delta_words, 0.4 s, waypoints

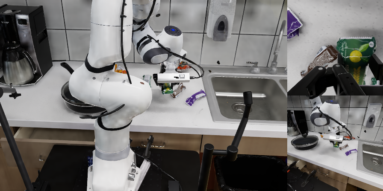R 117 685 1184, 1 94 34, -100 3 -6, 42. Camera 950, 0 52 85, 100 -1 0

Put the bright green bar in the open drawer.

R left 13 up 19 near 14 tipnear 1 cw 1 tipleft 2 close 40
